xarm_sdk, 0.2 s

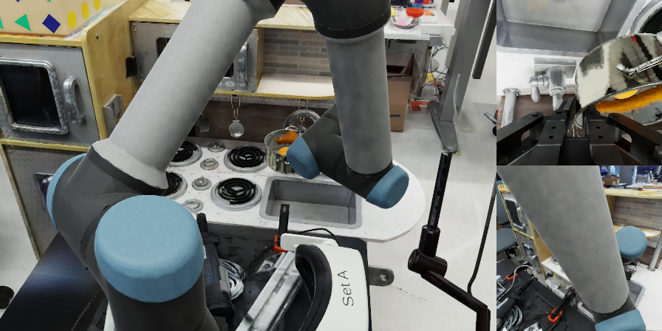R 637 -164 160, 64 27 -72, -24 96 15, 9. Camera -378 -181 786, 81 15 -56, 18 -98 0
arm.set_servo_cartesian([637.2, -163.8, 160.2, 168.5, 42.6, -173.8])
arm.set_gripper_position(87)

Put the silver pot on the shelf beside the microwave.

arm.set_servo_cartesian([630.9, -163.7, 188.4, 169.2, 42.7, -181.7])
arm.set_gripper_position(3)
